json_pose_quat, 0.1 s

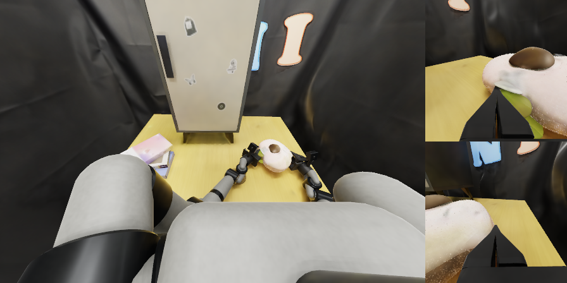R 509 -389 64, 98 21 2, 21 -98 0, 0. L 532 -215 56, 61 -80 0, -80 -61 -1, 0. Base. Camera 63 61 597, 71 1 -70, 0 -100 -1
{"right": {"position": [0.509, -0.389, 0.064], "rotation": [0.075, -0.696, -0.077, -0.710], "gripper": 0.000}, "left": {"position": [0.532, -0.215, 0.056], "rotation": [0.312, 0.633, -0.316, 0.634], "gripper": 0.000}, "base": [0.000, 0.000, 0.000]}

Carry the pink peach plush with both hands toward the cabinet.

{"right": {"position": [0.511, -0.378, 0.064], "rotation": [0.079, -0.697, -0.078, -0.709]}, "left": {"position": [0.530, -0.223, 0.058], "rotation": [0.312, 0.633, -0.315, 0.635]}}
